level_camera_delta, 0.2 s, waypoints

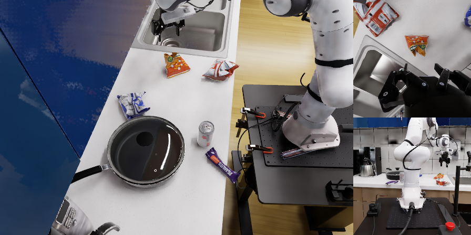R -37 758 1011, 0 100 0, -89 0 -45, 87. Camera 898, 0 80 60, 100 0 0

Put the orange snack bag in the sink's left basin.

R501503497500500500500
